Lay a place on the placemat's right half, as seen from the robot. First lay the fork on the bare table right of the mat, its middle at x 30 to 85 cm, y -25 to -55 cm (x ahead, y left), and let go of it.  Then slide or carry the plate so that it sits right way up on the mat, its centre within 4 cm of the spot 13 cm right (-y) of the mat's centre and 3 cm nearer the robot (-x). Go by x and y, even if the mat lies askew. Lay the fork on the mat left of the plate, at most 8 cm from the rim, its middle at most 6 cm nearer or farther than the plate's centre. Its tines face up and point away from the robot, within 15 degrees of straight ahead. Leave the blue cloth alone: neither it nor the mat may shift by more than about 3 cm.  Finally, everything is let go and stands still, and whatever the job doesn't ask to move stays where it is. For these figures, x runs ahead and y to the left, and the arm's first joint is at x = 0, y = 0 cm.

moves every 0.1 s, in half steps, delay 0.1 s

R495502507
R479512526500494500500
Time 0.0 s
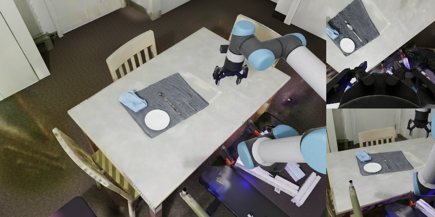C553 R570712444499600498600501506085

R455528555500486500500
R425550587500476500500
R393578615500466500500
R361612635501458498500
R332646643503452499500
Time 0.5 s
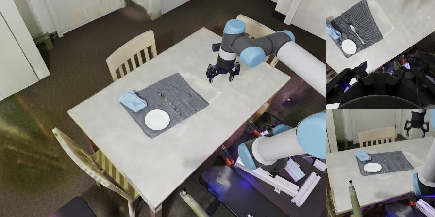C553 R560718455499600498599501517085

R363624609503460499500
R348652604503458499500
R336680590500456500500
R369648567500464500500
R357676558500462500500
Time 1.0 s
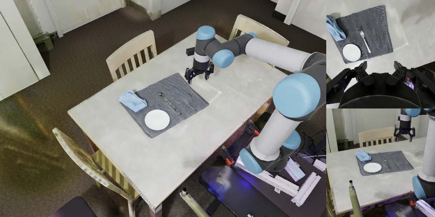C553 R535743473499600499592501540085

R354696544500460500500
R348716531501458498500
R383674519501466498500
R395668506501468498500
R413648498500474500500
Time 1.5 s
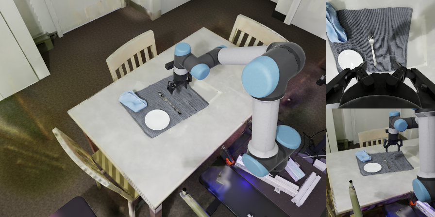C553 R515770478500600500583500556085

R433620495500480500500
R453586494500486500500
R472554493500492500500
R487530495
R493516495
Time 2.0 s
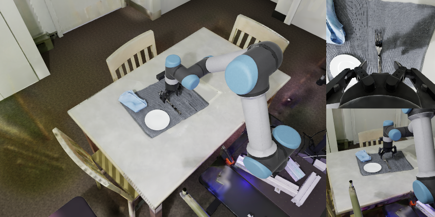C553 R508781478500600500579500562085

R497510497
R499506497
R499506497
hold
hold
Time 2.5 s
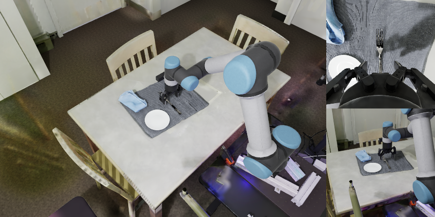C553 R508783478500600500578500562085

hold
hold
hold
R499506502500498500460
R497516503500498500460
R495524502500498500460
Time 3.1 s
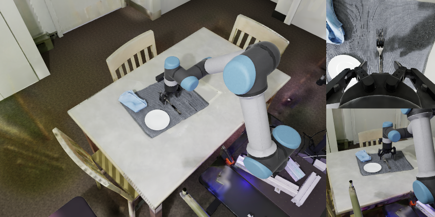C553 R508783478500600500578500563085

R495530502
R495526502500498500460
R497524501500498500471
R499520502500500500485
R500516500500500500485
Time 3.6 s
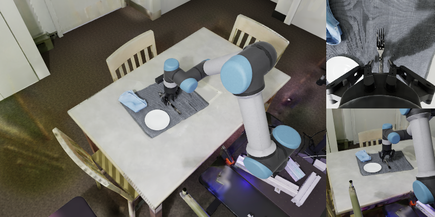C553 R507787478500600500577500563036

R500514500500500500494
R500510500
R501508498
R503506499500500500470
R503504499500500500470
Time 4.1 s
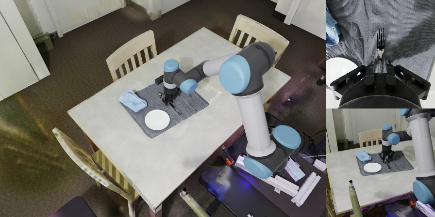C553 R507788478500600500577500563030

R503504499500500500470
R503504497
R503504497498500499482
R503502497498500499493
R504498495498500499492
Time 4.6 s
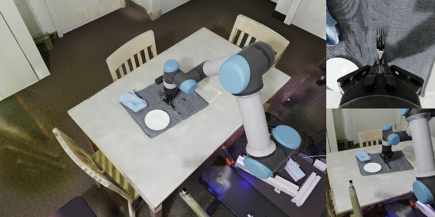C553 R507789478500600500577500564008

R504498495498500499493
R504498495
R504498495
R503498497
R503498497
R503496497
R503494497
R503484497
R503476497
R503466499
R500460500
R499456502
R499454504
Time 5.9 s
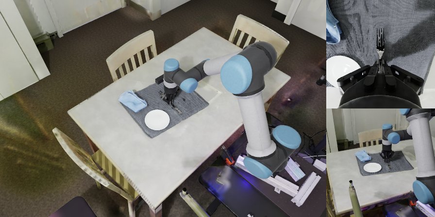C553 R508786477500600499577500564008

R499462504
R499470504
R499478504
R498482506
R496486505
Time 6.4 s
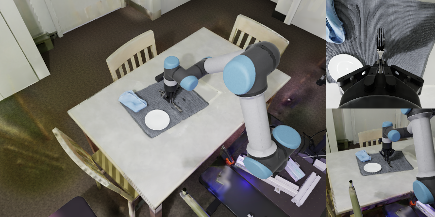C553 R508782477500600499577500564008

R497490503
R499496502
hold
hold
hold
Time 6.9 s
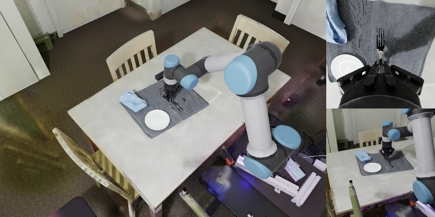C553 R507781478499600500577500563008

R500504500
R500504500
R501504498
R501504498
R501504498
R501504498
R508504512501506498493
R530506548501524498493
R566506601501548498493
R610506659500576500493
R658508710500604500493
R637506676500588500493
R674506697500602500493
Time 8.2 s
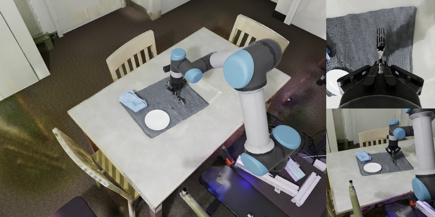C553 R523782501500600500596500529008

R710508709500614500493
R675506667500592500493
R709506674500604500493
R728508669500608500493
R683506630500586500493
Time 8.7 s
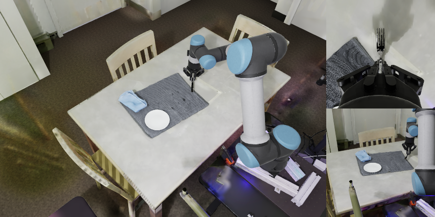C553 R549783525500600500598500482008

R695506622500586500493
R679506602500576500493
R651504581500564500493
R609502556500546500493
R568502535500528500493
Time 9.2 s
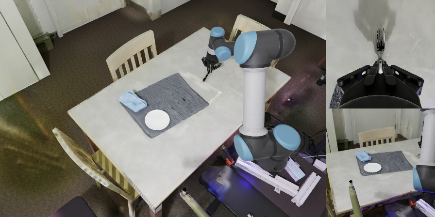C553 R577784542500600500582500443008

R536500518500514500493
R518500509500506500493
R509498506
R503498503
hold
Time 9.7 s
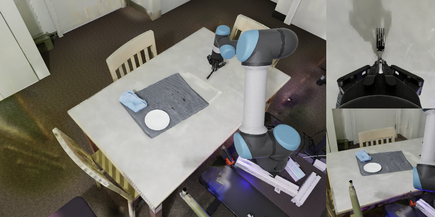C553 R581784543500600500580500439008

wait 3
R500510500
R500518500
R500524500
R500528500
R499528497
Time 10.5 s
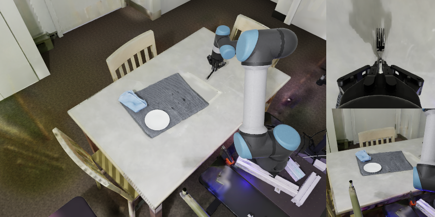C553 R581786544500600500579500439008

R499526497
R500520496
R500516496
R500512496500500500516
R500510496500500500516
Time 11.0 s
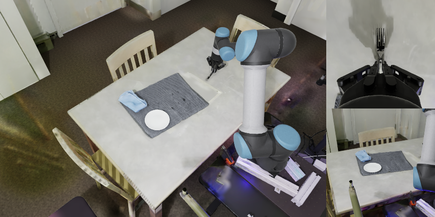C553 R581788544500600500579500439008

R500508494500500500516
R500506494498500499516
R500504494498500499510
R500502496
hold
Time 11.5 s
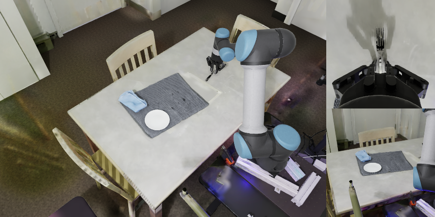C553 R581789544500600500579500439023

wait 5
R499494502
R499488502
R501482503
R500476504
R500468504502500501540
R500462506502500501540
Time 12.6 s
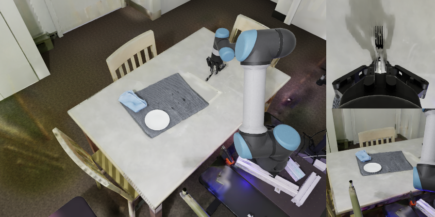C553 R581789543500600499579499439024

R500456506504500501540
R500452506504500501540
R499460508504500501530
R501468509502500501516
R501476509
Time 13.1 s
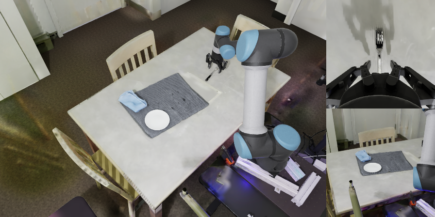C553 R580784543500600499579499439063

R502482507
R502484507
R502486507
R502488507
R500490506
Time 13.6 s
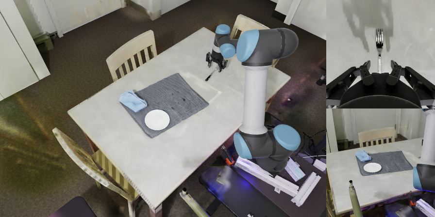C553 R580783543500600499579499439065

R500494504
hold
hold
hold
hold
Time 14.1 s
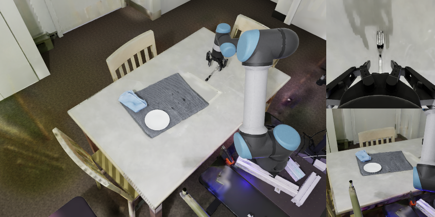C553 R580782544500600500579500439065

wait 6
R484502492
R440502477
R375502447
R300504408
R229502359
R271500376
R235500332
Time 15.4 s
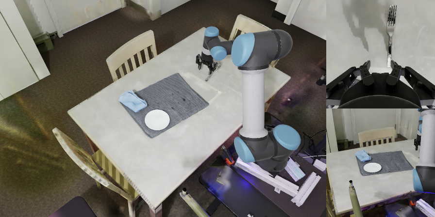C553 R551782530500600499579500439065

R306498366
R268498314
R326498352
R285498291
R338498333
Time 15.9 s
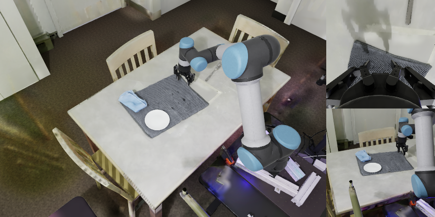C553 R523783509500600499579499439065

R306498271
R355498321
R335498263
R379496315
R367496265
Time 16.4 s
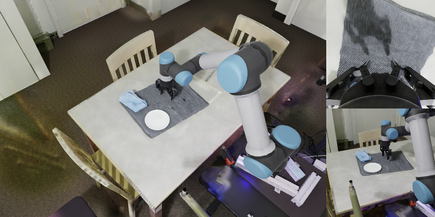C553 R497783479500600499579499439065

R404496318
R399498282
R406498268
R428498311
R440498320
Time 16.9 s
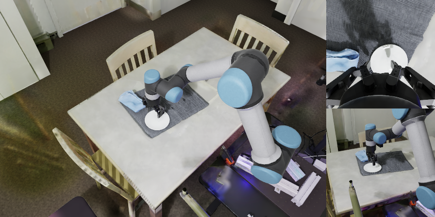C553 R481783447500600499579499439065

R458498361
R474496402
R485496438
R492496465
R497496481
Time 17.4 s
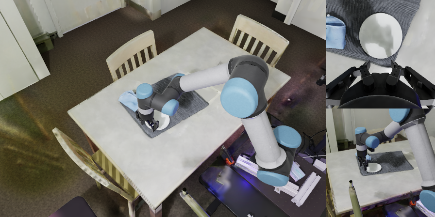C553 R476783431500600499579499439065

R499498491
R500498496
hold
hold
hold
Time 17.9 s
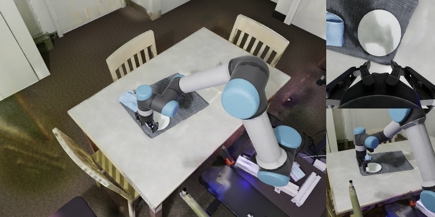C553 R476782430500600500579500439065

hold
R500510506
R498520510
R497530512500502500500
R498540510
R503542514
R509542516
R517534522
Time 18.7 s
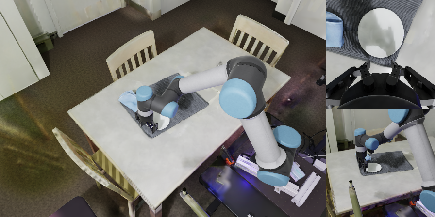C553 R476786431499600500579500439065

R523526528
R528518532
R531514536
R532510538
R531506540
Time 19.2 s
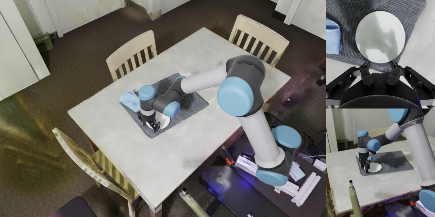C553 R479789436500600500579500438065

R533504541
R526502532
R526502532
R525502534
R527502536
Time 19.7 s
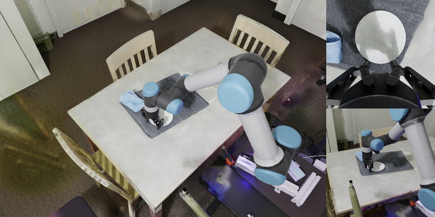C553 R483789441500600499579500438065

R528502539
R530500540
R531500540
R531500540
R526500532
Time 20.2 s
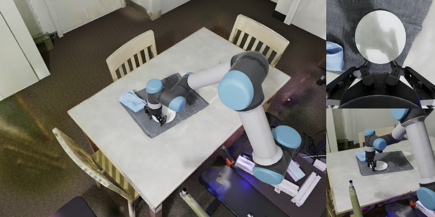C553 R488789446500600499579500438065

R525500534
R525500534
R527500536
R530500540
R531500540
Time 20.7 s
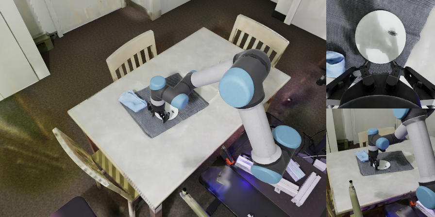C553 R491789451500600499579500438065

R531500540
R531500540
R524502531
R524502533
R525502534
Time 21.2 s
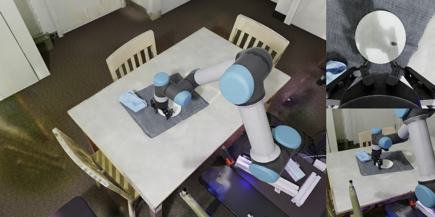C553 R496789456500600499579500438065

R528500537
R530500538
R531500540
R531500540
R533500541
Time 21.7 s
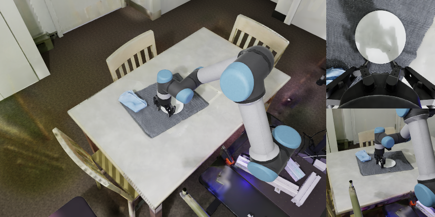C553 R500789462500600499579500438065

R526500532
R526500532
R525500534
R527500536
R530500540
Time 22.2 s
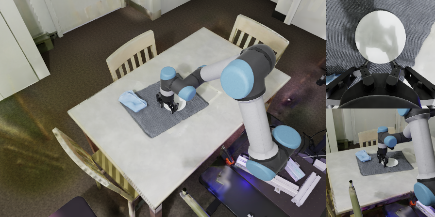C553 R504789467500600499579500438065

R531502540
R531502540
R533502541
R526500532
R526500532
